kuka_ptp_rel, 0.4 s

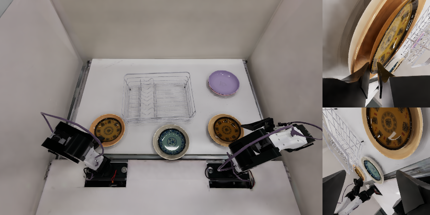R joints -72 70 49 -78 -46 -13, 143 -373 149, 62 38 -69, -62 -30 -72, 87. L joints 67 85 30 -48 48 10, 151 356 34, 61 -43 -66, 63 -25 74, 12. Camera -170 26 940, 50 1 -87, 1 -100 0

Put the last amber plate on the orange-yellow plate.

R: GRIP(86.8)
L: PTP_REL {A1 5.30, A2 -1.76, A3 5.26, A4 -12.84, A5 -1.36, A6 7.60}
L: GRIP(20.4)
